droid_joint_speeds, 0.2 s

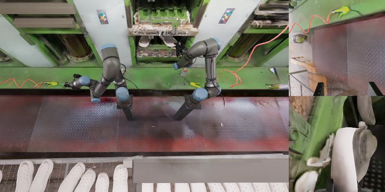R joints -70 -133 -119 50 98 -95, 683 -206 398, 81 47 -36, 30 20 93, 25. L joints 15 -90 -145 15 75 100, 72 881 481, 8 77 -63, -1 -63 -78, 61. Camera -500 153 1663, 38 0 -92, 0 -100 0

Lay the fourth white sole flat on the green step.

[0.00, -0.01, 0.00, 0.00, 0.00, 0.00, 0.99, 0.00, 0.00, 0.00, 0.00, 0.00, 0.00, 0.30]
